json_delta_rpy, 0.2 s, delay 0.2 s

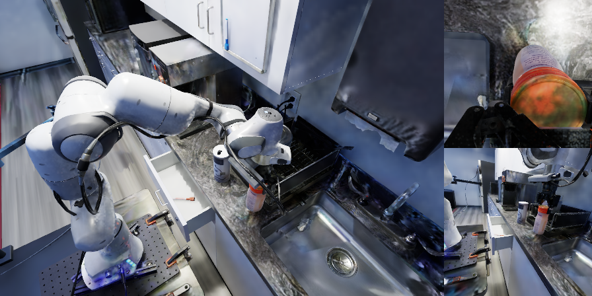R 521 -152 376, 1 0 -100, -2 100 0, 71. Camera 104 -521 1127, 40 58 -71, 83 -56 0

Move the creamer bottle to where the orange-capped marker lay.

{"arm": {"grip": 0.36}}
